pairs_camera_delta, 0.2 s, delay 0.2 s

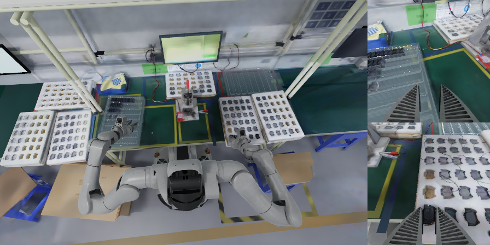R 341 101 1317, -5 -17 98, 100 -8 3, 26. L -343 2 1292, 20 -29 94, 96 24 -14, 41. Camera 1290, -1 -46 -89

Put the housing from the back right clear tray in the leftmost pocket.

R: position x=+3 y=+3 z=+5 rotation rx=-0.2 ry=+0.1 rz=-0.4 grip=-5 | L: position x=+0 y=+0 z=+0 grip=+1
